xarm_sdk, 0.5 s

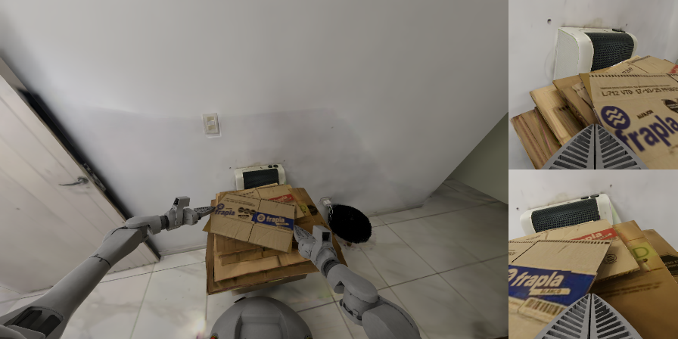R 456 -162 875, 86 20 -47, 12 -97 -19, 0. L 581 263 862, 66 -60 -45, -56 -79 23, 0. Base. Camera 51 23 1504, 81 2 -58, 1 -100 -1
right.set_servo_cartesian([455.8, -162.1, 875.0, -157.7, -59.4, -12.5])
right.set_gripper_position(0)
left.set_servo_cartesian([580.9, 262.8, 862.4, 152.7, -59.4, -11.4])
left.set_gripper_position(0)
base.move(0.0, 0.0, 0.0)

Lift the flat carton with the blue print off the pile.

right.set_servo_cartesian([452.2, -148.5, 876.4, -155.5, -58.9, -13.3])
left.set_servo_cartesian([574.5, 251.6, 860.5, 150.6, -59.2, -10.6])
base.move(0.0, 0.0, 0.7)
